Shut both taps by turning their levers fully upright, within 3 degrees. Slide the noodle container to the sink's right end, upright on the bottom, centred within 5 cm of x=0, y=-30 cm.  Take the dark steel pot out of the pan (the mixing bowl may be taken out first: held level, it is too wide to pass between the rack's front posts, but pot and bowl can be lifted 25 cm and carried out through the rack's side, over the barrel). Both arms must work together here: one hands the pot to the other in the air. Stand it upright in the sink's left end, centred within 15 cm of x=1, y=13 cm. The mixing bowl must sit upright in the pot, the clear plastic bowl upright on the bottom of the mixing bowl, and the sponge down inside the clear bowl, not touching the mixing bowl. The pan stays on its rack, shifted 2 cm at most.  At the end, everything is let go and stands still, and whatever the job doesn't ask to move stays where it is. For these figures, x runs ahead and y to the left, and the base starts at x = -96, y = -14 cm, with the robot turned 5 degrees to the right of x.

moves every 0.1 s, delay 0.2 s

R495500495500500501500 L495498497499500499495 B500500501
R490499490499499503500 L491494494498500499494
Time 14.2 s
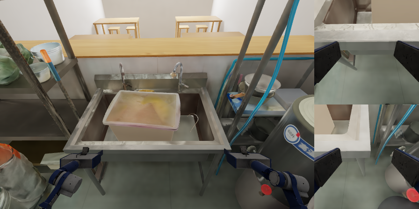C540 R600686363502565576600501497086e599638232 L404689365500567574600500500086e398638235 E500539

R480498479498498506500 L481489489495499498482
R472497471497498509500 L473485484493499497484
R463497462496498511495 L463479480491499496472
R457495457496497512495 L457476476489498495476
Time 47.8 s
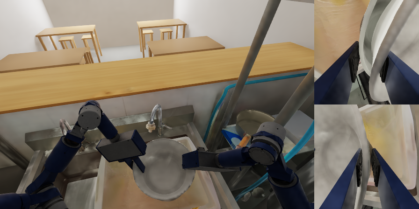C539 R526640325463586536593536510014e599624276 L480643323540590483591458494022e413617293 E500539

L500500500
hold
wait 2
R500501500500500500532
R500501500500500500532
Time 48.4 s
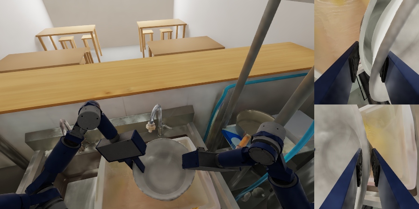C539 R526640325463586536593536510014e599624276 L480643323540590484591458493022e413617293 E500539

R500500500501499499513 L500501501500501500489
L502500499500502499489
L501499500501501499489
hold
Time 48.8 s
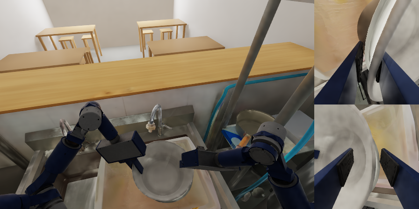C539 R525639326462585537592537509045e599624276 L480645322539590483591459495012e413618292 E500539

R503495497
R506488494
R511477490 L493500498500499500490
R515468487 L487500495
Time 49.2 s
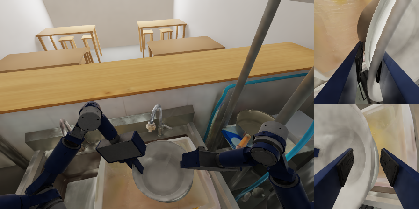C539 R526637325463585537593536510045e598624277 L480644322540590483591459495012e413618292 E500539

R515470492502494499500 L474501491500497501490
R514475497504488498500 L464501488500495500490
R513483504506482496500 L452501484499494500490
R512490509508477494500 L444500481499493500490
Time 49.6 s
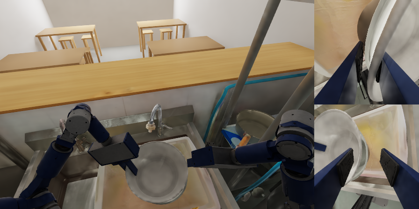C539 R532623320460585535592535519045e600618285 L469644319540590485591459499012e406621288 E500539

R514491512509475493500 L442500480500492500490
R514490512509473493500 L441501480500492501490
R515490512508473494500 L441501480500493501490
R515490512508473494500 L441501480500493500490
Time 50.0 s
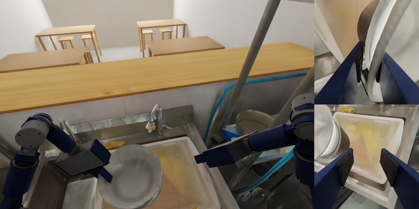C539 R538619324456585529579521558045e610611290 L444643311542590490591459510013e392626276 E500539

R513497515509476494500 L441502479500491500490
R512503518509480495500 L441502479500489501490
R509517523508487498493 L442503479499487500490
R506529528508493501493 L441504480499485500490
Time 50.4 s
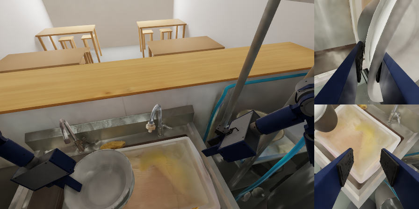C539 R543617331453585524552505585045e620607290 L418643303543590496589459522013e379627261 E500539

R503544530506501503488 L442506479500483500490
R499552533505508506490 L442508479500481500490
R498556532504510507488 L444510480499478501490e496498458
R498557531504511507490 L447511481499475501490e500499462
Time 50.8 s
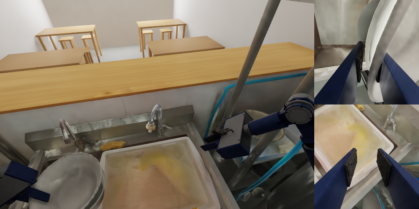C539 R544630343449580531550498587032e624612282 L396645296544590506581458540013e373627246 E500539

R498556532504511507488 L463514489500473500490
R497555532504511507490 L479516497500471500490
R497548527504509506492 L497518505500471500490
R497541522503508505494 L508519510500471500490
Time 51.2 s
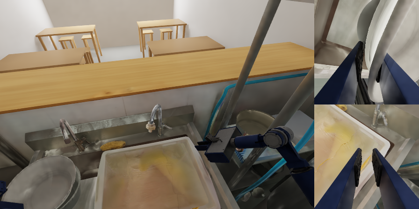C539 R544657360448571547565498576015e620624266 L376651291536590523556459572013e380629231 E500539

R497528515502506504500 L513527511500475500490
R498518509501503503500 L514536511500476499490
R499509504 L511548507500484499490
R499502500 L507557504500491500490
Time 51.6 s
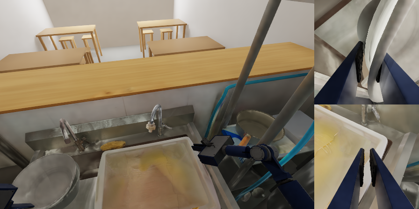C539 R544669367448566554571499570008e614628261 L380661295525590535526459587013e396633225 E500539

L504561500499496500490
L502562498e523497493
L501562499e515498496
L500561500
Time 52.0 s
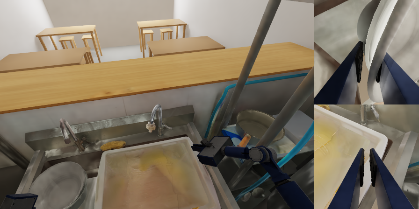C539 R543671367448566554572499570008e614629260 L382689296521591537516460590013e415632218 E500539

L500555500
L500550500
L500538500
L500526500
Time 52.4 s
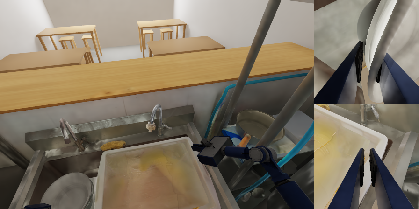C539 R543671367448566554572499570008e614629260 L383712296521591537515460590013e417632218 E500539

L499517501
L499511501
L500509501
L500509501
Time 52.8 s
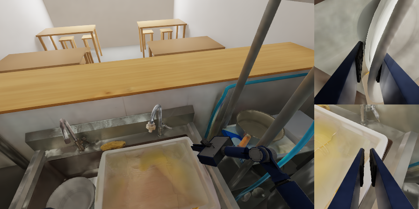C539 R543671367448566554572499570008e614629260 L383723296521591537515460590013e416632220 E500539

L500509500
L499509500
L499505500
hold
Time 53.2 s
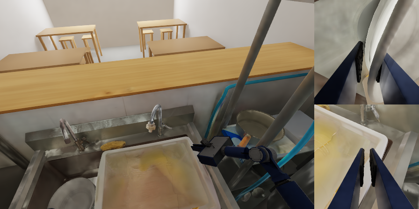C539 R543671367448566554572499570008e614629260 L383726296521590538515459590013e415633220 E500539

hold
hold
L500501499500500500529
L500500500500500500529
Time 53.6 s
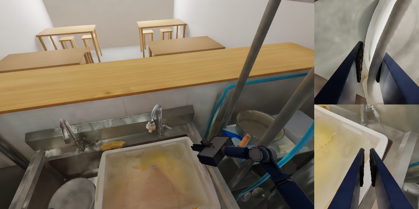C539 R543671367448566554572499570008e614629260 L383727296521590538515459590013e415633221 E500539

L500500500500500500513
hold
hold
hold
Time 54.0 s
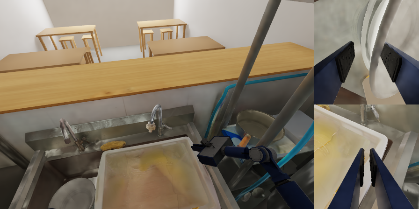C539 R543671367448566554572499570008e614629260 L383727297521590538516459590041e415633220 E500539

L499494497
L498488494
L495474492
L492463489
L492454505
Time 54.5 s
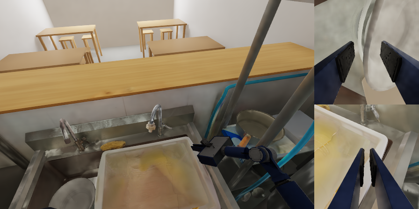C539 R543671367448566554572499570008e614629260 L382722296521590539516458589041e415632219 E500539

L493448521
L499449533501503503500
L507452538501505505500
L520459542502510510493
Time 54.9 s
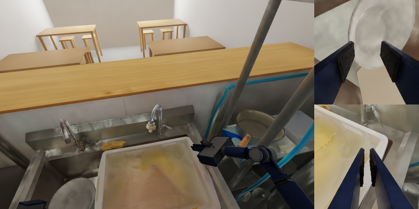C539 R543671367448566554572499570008e614629260 L379701300520590538517458589041e414632220 E500539

L530466543503515514493
L537472543503516516490
L541476542504517518492
L544478541504519517491
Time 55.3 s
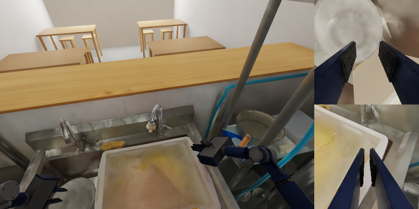C539 R543671367448566554572499570008e614629260 L389685318512592538539460583033e417635231 E500539

L544479541503519518492
L543479541503518518490
L543478542504518518492
L543478542504518518492
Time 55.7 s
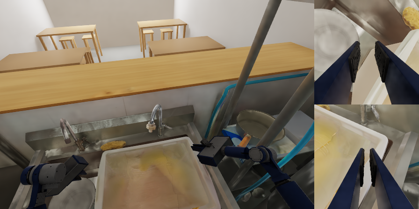C539 R543671367448566554572499570008e614629260 L411674338496590543573473563017e426634242 E500539

L543478541503518518493
L536480536503516515500
L531482531503514513500
L521488521502509509500
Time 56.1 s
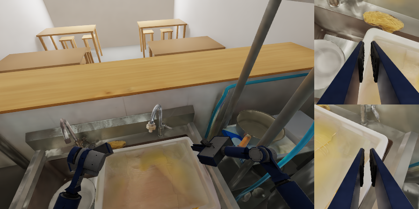C539 R543671367448566554572499570008e614629260 L428666353487586549590490542009e429633252 E500539

L513492514502505505500
L506497507501503503500
L502500501
hold
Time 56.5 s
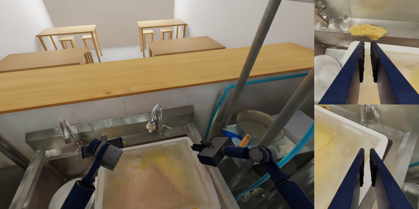C539 R543671367448566554572499570008e614629260 L436662360483583553595500531008e431631259 E500539

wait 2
B504498505
B508496511
B511495516
B513494517
B514494519
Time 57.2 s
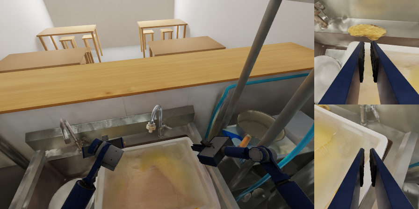C539 R543671368447566554571499570008e614629261 L436662361483583553595500530008e431631260 E500539

B514494519
B514494519
B514495520
B514495520
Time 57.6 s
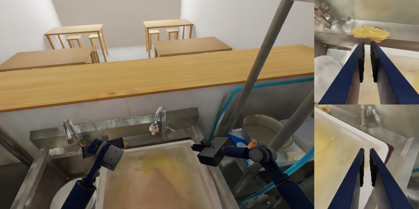C540 R542673365448566555572499569008e611631258 L435664359483583553596500529008e428633258 E500539

B514495519
B514494519
B514494519
B515494519
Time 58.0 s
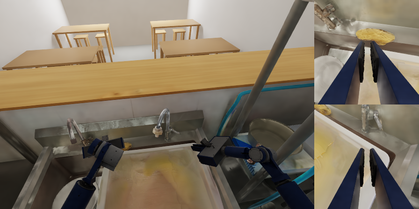C540 R544674365448566554572499569008e614632257 L437665359483583553596500530008e431634258 E500539

B515494520
B515494520
B514494520
B510496514
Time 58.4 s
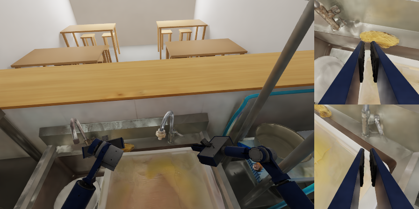C540 R544676369448566554571499570008e614634262 L437667362483583553595500530008e431636261 E500539

B506497508
hold
hold
hold
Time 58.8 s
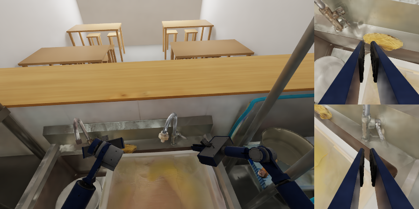C540 R546674367448566554572499569008e616632259 L439666361483583553596500530008e433635260 E500539

hold
R501502506498499497500 L496504504500497500500
R502504513496498495500 L491509507500494500500
R502505525492496491500 L482517514501489500500
R503507534489494488500 L475524519502484501500
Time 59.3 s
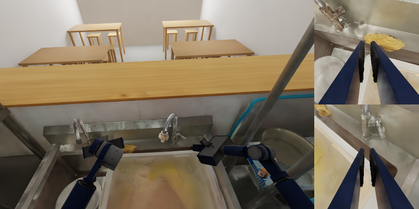C540 R551674366449569552571499570008e618629261 L442666359482583553595501532008e437633258 E500539

R501512534491495489493 L474528520502484501492
R500520530492496490493 L475530519502486501492
R497527517495497495500 L482531514501491501500
R494529508 L490531509500496500500
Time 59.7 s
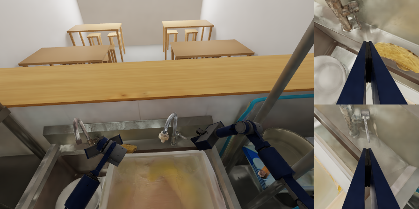C540 R553679379458583538566499575000e611620281 L432677367470581549585500552000e436632262 E500539

R491525505 L491526507
R488517507 L489520508
R486503509 L487507510501500501500
R486493508500500501500 L486495511503500502500
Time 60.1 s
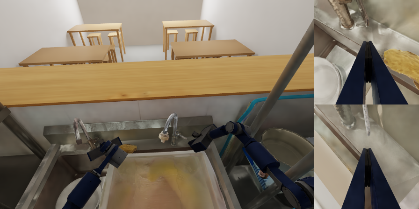C540 R550691382460585534564500577000e603615288 L427689372466581548582500557000e434631266 E500539

R491485506502500503500 L490486508505500504500
R496481503503500504500 L495482504507500506500
R497481503504500505500 L495481504508500506500
R496480503504500505500 L495481504508500506500
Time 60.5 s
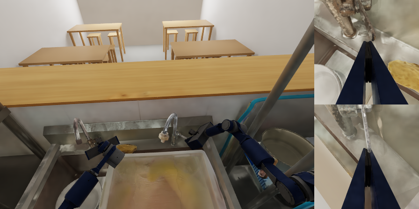C540 R546688385458584535564500577000e601614290 L423687375463577552582501557000e431632266 E500539

R495480504504500505500 L494481505508500506500
R493481505505500506500 L493483505508500506500
R492484505505500506500 L493487506508500505500
R491485506505500506500 L492489507507500505500
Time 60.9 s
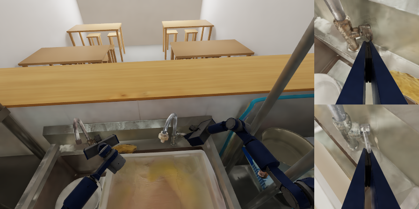C540 R542677388450576542564500577000e603616287 L420677378456565562582500558000e430633263 E500539

R489488507505500506500 L490491507506500505500
R488491508504501505500 L489492508506500505500
R490494507502501503500 L490495508504500503500
R491497506 L492497507
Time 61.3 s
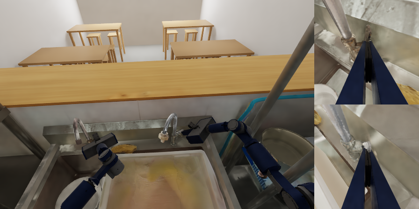C540 R539673390445570546564499577000e603618285 L417674380452556567582500558000e427634262 E500539

R492498506 L493498506
R492498505 L493499506
R496499503 L496500504
R499499502 L498500503
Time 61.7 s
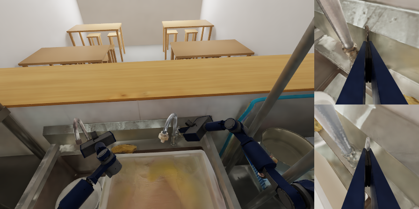C540 R536672392444568547564500577000e600617286 L414672383451554569581500558000e425634263 E500539

R503499499 L503499499
R507498496 L507498496
R514497491 L513497491
R519497488 L517497486
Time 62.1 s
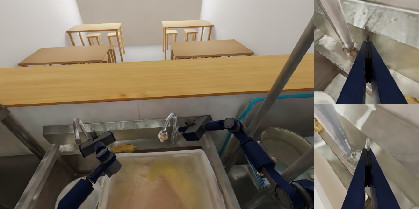C540 R535671393444568548565499576000e600617287 L413672383451554569581500558000e425634263 E500539

R515499490 L514499488
R511501493 L510500492
R506500497 L505499496
R502500499
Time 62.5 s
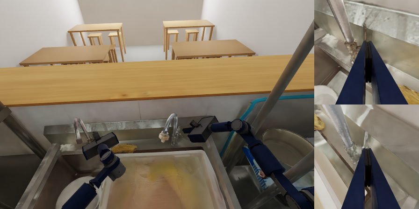C540 R541669389444567548564499576000e606620283 L419670379451553569582500558000e428635260 E500539

Re496502498
Re496502498
hold
hold
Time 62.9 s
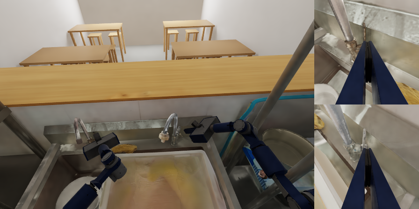C540 R543669389444568548565499576000e606620282 L420670378451553569582500558000e429635259 E500539

hold
hold
R503499495 L501500493500502500500
R505498490500501501500 L502501486500503500500
R510495481500502501500 L503502471499506500500
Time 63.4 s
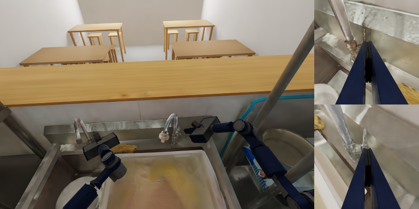C540 R542668388444567548565499576000e607621281 L420670378452553569582499557000e428635258 E500539

R515493473500503500500 L505502459498508500500
R518492469501504500500 L503503447497509498500
R519491466501504500500 L501502439495510496500
R518492467500504500500 L482500442490503493514
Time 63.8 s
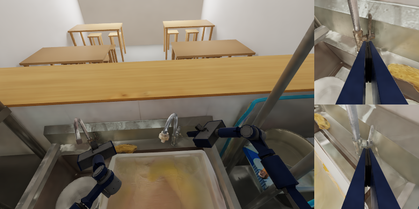C540 R546665379445566551567500574000e612626272 L421669364459554573587500549000e423638244 E500539

R517493470500503500500 L464496448487497490509
R513496479500502500500 L452492463485491487509
R508498486 L445492473482487486508
R504499494 L444487481484485486512
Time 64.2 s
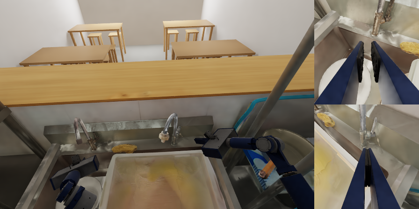C540 R554661365447566554572500570000e620630260 L407668338468574559587498550015e416638232 E500539

R502500499 L443486483484484486510
L443481486485484489512
L444475489487484491510
L445468491490484494506
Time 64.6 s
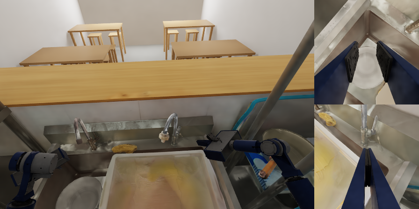C540 R555661363447566554572500570000e622630257 L384663331472590534573497568031e412637250 E500539

L447463493492484497500
L450459496493484501500
L453455497495485504500
L456452499497485507500
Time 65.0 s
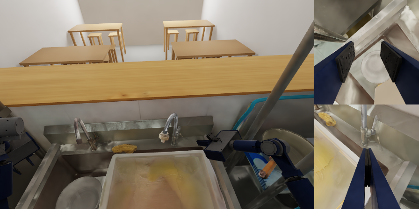C540 R555661363448566554572500570000e622630257 L361649327473595512555506584040e399628274 E500539

L457449500498485509500
L458449500498486509500e477465529
L458449499498486508500e478462526
L459449499498485508500
